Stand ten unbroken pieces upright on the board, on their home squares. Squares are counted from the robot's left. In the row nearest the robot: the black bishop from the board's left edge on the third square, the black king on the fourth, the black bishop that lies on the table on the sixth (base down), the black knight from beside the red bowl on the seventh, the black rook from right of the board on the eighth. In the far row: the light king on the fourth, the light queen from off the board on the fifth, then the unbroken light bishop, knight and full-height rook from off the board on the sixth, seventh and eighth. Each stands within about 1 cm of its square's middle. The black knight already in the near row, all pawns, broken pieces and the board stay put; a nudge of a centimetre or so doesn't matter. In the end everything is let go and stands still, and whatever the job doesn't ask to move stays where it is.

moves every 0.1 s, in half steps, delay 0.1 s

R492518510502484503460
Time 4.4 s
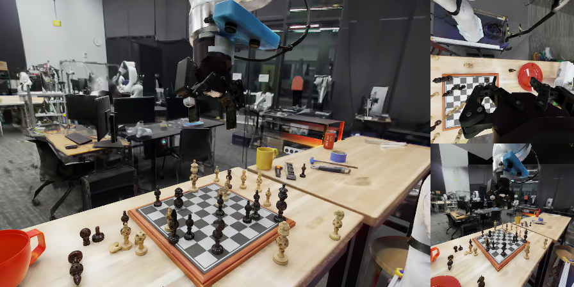C515 R499525351507591460426478436084e595462315

R484538520505468508460
R478554531509456511460
R472566538511448509466
R470570541511446509475
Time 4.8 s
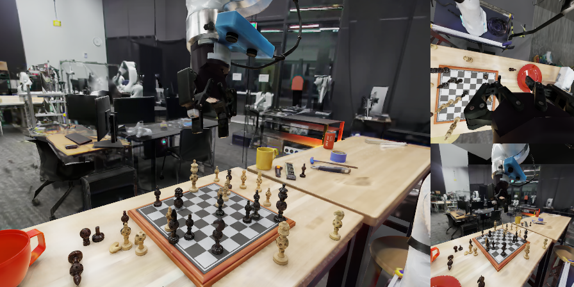C515 R497530354508593464439476424056e593462317

R468570543511444509483
R468568543512444511492
R470566541512444511500
R471564540512444511500
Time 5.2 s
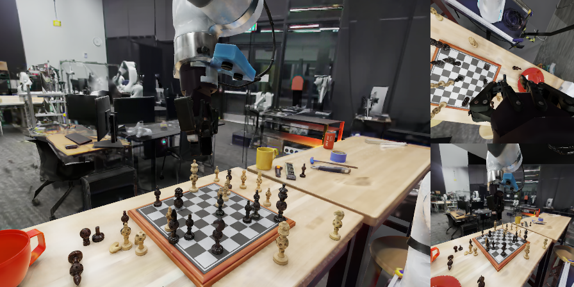C515 R492540360511595471463477410039e589462320

R471564540512444511500
R471564540512444511500
R471564540512444511500
R471564540512444511500
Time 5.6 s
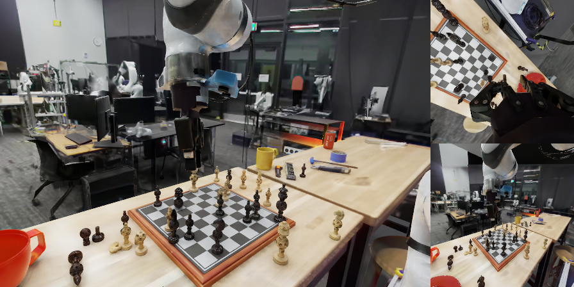C515 R488549365511597479490480402039e585462323

R470564541512442511500
R470564541512442511500
R470566541512442511500
R470566539510444512500
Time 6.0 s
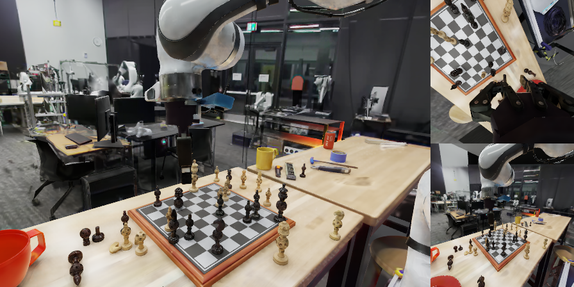C515 R485557369509599487515485402039e582462325

R470566539510444512500
R472562538512446511500
R475554535511452509500
R479546530510460508500
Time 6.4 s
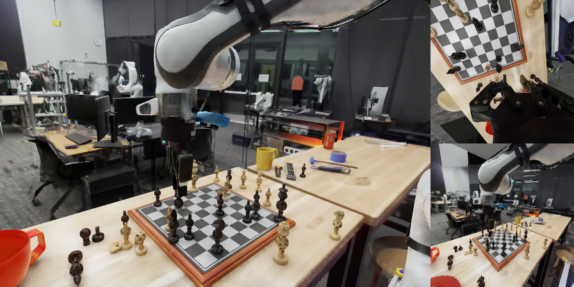C515 R481566374505600493541492409039e579463327

R487530523506472506500
R487524520505476504500
R490520521505478504500
R490520521505480504500
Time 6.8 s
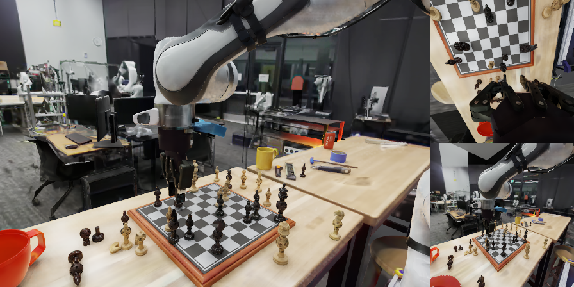C515 R478571377503600496555496417039e577463328

R492522520507482503500
R492522520507482503500
R490522518505482504500
R490520518505482504500
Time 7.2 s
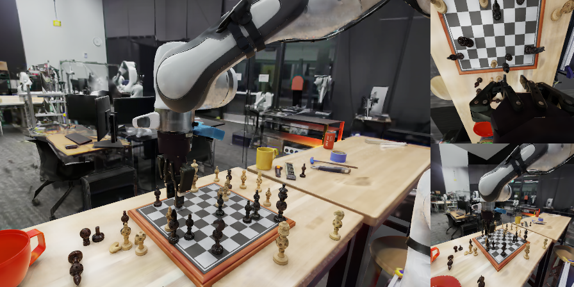C515 R477574378501600498561498421039e576463329

R493516514504488502500
R496510512503492501500
R498506511503494501500
R498504511
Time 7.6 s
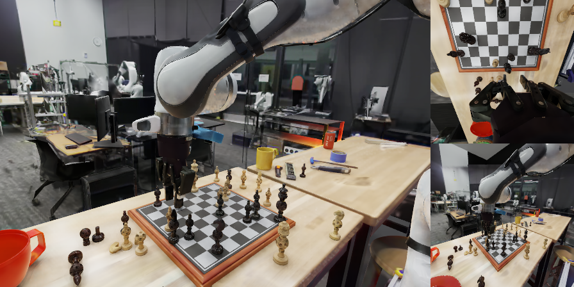C515 R477575379500600499564499424039e575464329

R498504511
R497504509
R498504508
R498504504
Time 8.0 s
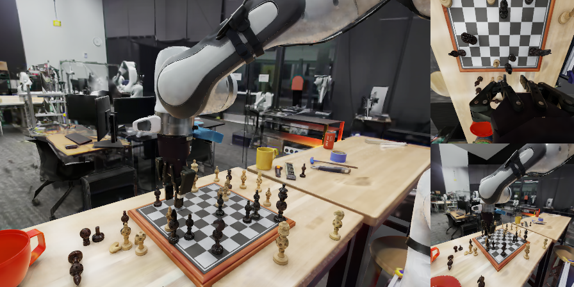C515 R477575380500600499565500424039e575464330

R498504501
R498502501
hold
hold
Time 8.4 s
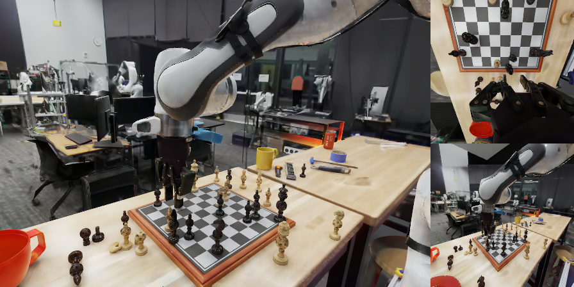C515 R476576380500600500566500425039e574464330

hold
R501510504
R502524506
R502536506
R502540503
R503538501
R503526501
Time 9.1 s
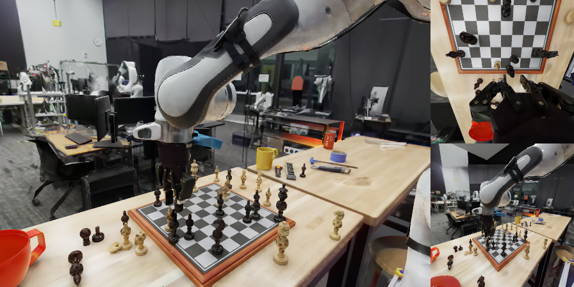C515 R476581381500600500566500425039e573464331

R503520501
R503516501
R503516501
R503520501
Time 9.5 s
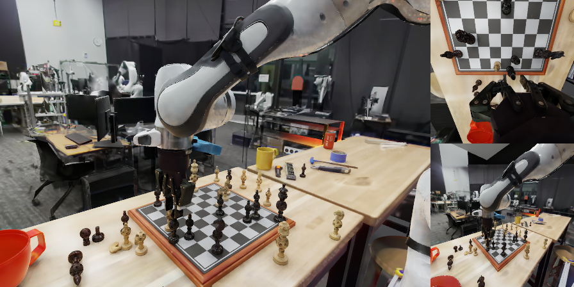C515 R476584381500600500566500425039e571465332

R503520501
R503516501
R503510501
R503504501
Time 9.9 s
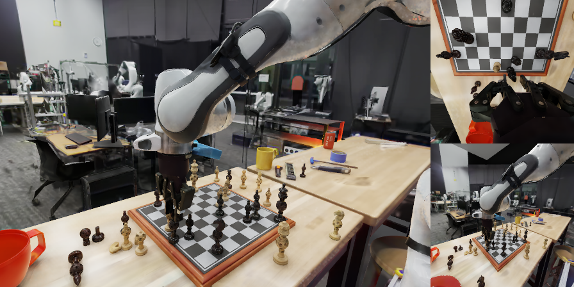C515 R476586381500600500566500425039e570465333

hold
hold
hold
R503500501500502500461
R503500501500502500461
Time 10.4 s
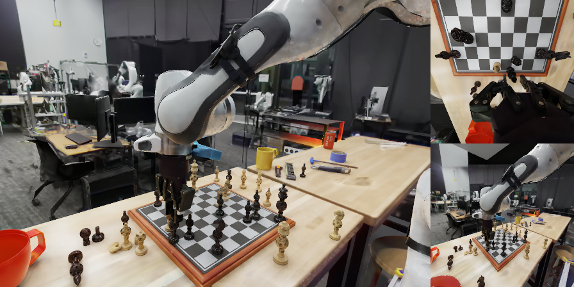C515 R476587381500600500566500425038e570465333

R503500501500502500463
R502498499500502500472
R500498500500502500481
R500498500500502500486
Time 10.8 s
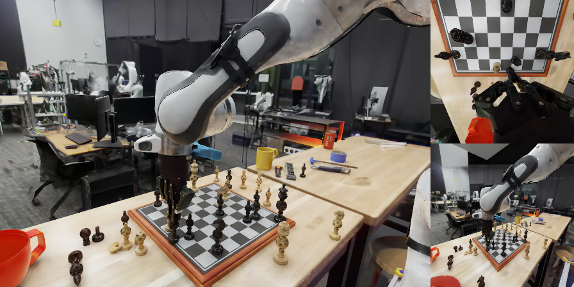C515 R477587381500600500566500425015e570465333

R500498500500502500486
R500498500500502500486
hold
hold
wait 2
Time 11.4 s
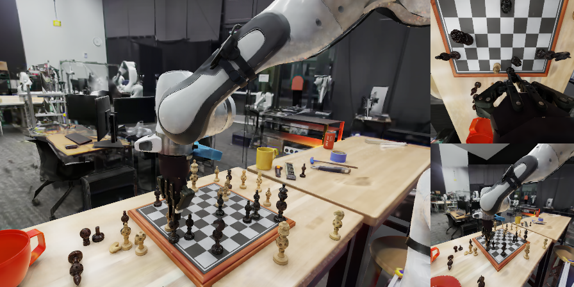C515 R477587381500600500565500424015e571465333

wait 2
R501456497
R501412497
R506388498
R511376498
R529388493
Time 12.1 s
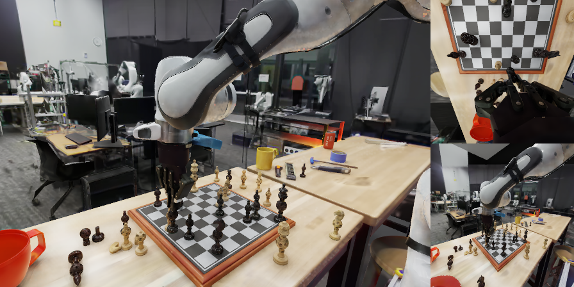C515 R476575382499600501565502424015e575464330

R544404490
R564426489
R578438487
R591454486496498498490
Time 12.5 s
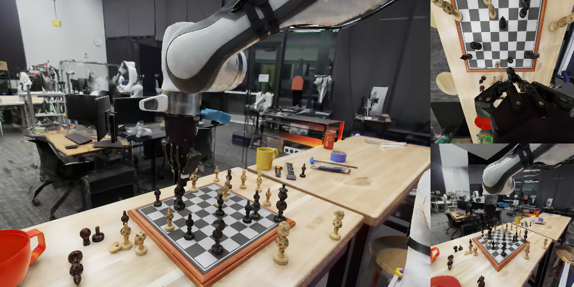C515 R481563382499600502564502423015e583462325

R602462483496496498490
R606470483494496499490
R609472481494494499490
R609484481496494501490
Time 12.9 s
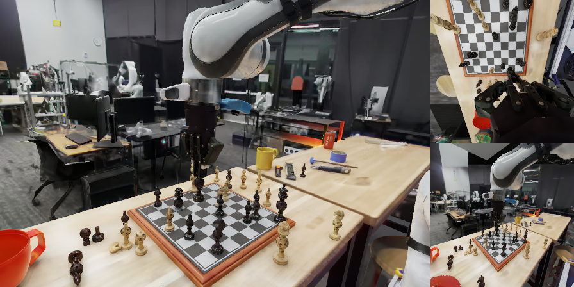C515 R495556381501600502564501423015e594462318

R609492481496494501490
R595524481496494501490
R580550483496494501490
R553576486497494499490
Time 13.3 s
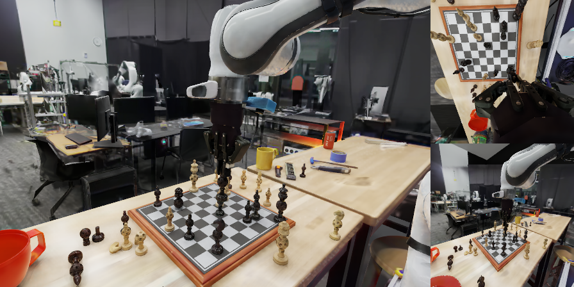C515 R509557379501600501563500423015e603463312

R529592493
R513598498
R506592501498494501490
R501574504498494501490
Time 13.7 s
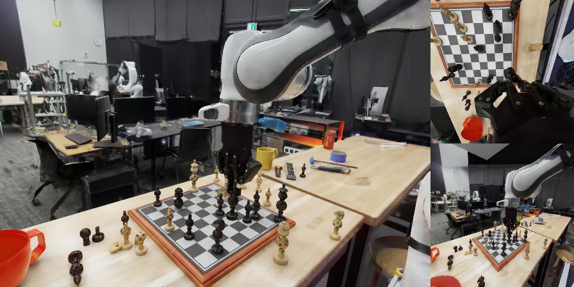C515 R513568378501600501564501423015e605464311

R497564507496494501490
R496554508497494499490
R496546508
R496542508
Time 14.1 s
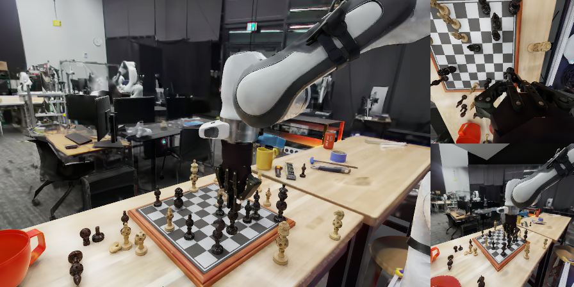C515 R513577377501600501564501423015e601463313

R497534507
R497530507
R497528507
R497528507
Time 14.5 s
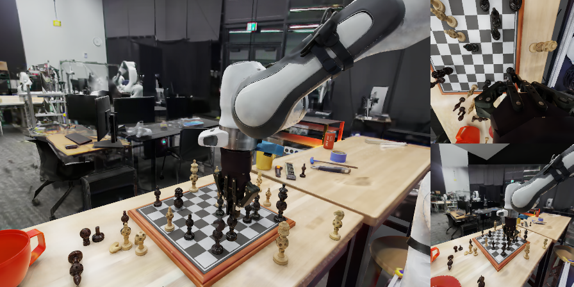C515 R513582378501600501564500423015e599462315

R497530507
R499526506
R499520506
R499514506
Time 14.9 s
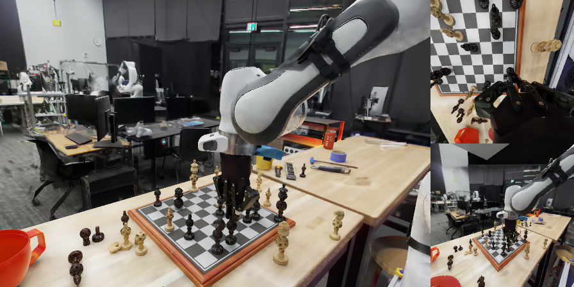C515 R513584378501600501564500423015e598462316

R497510507
R497510507
R499508506
R498506504
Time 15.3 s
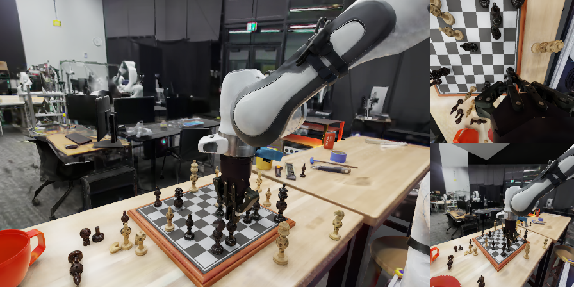C515 R513585378501600501565500424015e597462317

R497504502
R494500499
R494498499
R494496499
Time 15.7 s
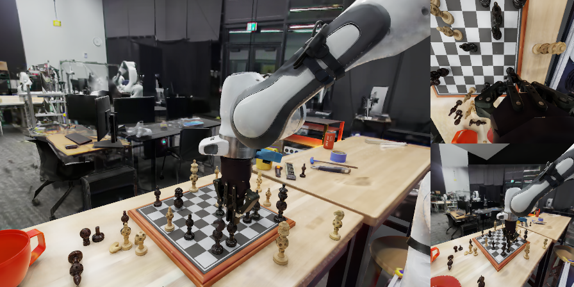C515 R513586378501600500566500425015e596462318

R496496498
R497496499
hold
hold
